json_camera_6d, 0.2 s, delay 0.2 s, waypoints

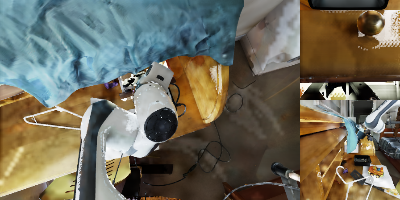R -36 -98 602, -17 -44 88, -95 30 -3, 49. Camera 773, 0 -10 -99
{"arm": {"position": [-0.036, -0.098, 0.602], "rotation": [0.250, 0.848, 0.467, -0.954, 0.299, -0.033], "gripper": 0.049}}

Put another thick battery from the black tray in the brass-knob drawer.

{"arm": {"position": [-0.038, -0.106, 0.597], "rotation": [0.256, 0.842, 0.474, -0.952, 0.305, -0.029], "gripper": 0.009}}
